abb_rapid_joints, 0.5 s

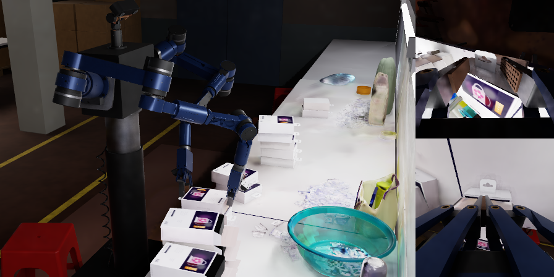R joints -9 78 -50 -64 -70 -138, 462 -123 99, -24 21 -95, 0 -98 -22, 0. L joints 18 88 -84 135 -39 -116, 274 -116 90, 21 -56 -80, 0 82 -58, 51. Camera 934 -1679 946, -32 88 -34, 94 34 0
T_ROB_R: MoveAbsJ [-8.7,78.1,-50.0,-64.4,-70.2,-138.3], vmax, fine, tool0;
T_ROB_R: g_MoveTo 0.0;
T_ROB_L: MoveAbsJ [17.8,87.5,-84.0,135.0,-39.0,-116.0], vmax, fine, tool0;
T_ROB_L: g_MoveTo 50.6;

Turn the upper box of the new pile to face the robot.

T_ROB_R: MoveAbsJ [-9.2,79.6,-47.6,-64.4,-70.1,-139.1], vmax, fine, tool0;
T_ROB_L: MoveAbsJ [18.8,88.2,-83.4,136.4,-39.1,-115.8], vmax, fine, tool0;
T_ROB_L: g_MoveTo 49.7;
